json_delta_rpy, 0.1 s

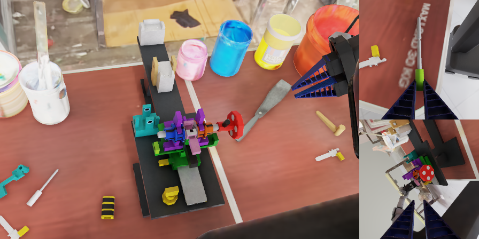R 356 -207 342, 9 82 -57, -49 -46 -74, 18. L 209 407 14, 16 -66 -73, -97 -24 0, 15. Camera 38 198 856, 49 -26 -83, -28 -95 14

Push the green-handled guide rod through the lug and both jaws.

{"left": {"position": {"x": 0.2, "y": 0.3, "z": 12.1}, "rotation": {"roll": 0.1, "pitch": -0.2, "yaw": 0.0}, "grip": 0.00}}
